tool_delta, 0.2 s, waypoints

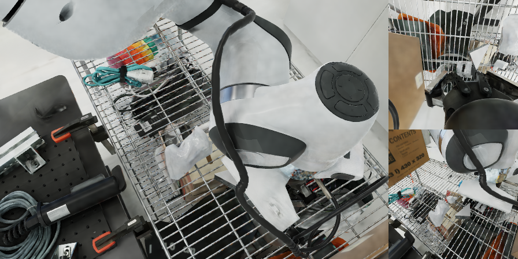R 158 605 157, 0 100 -2, -57 2 82, 47. Camera 703, 0 91 42, 100 0 0

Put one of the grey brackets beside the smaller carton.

R505455510497499506460
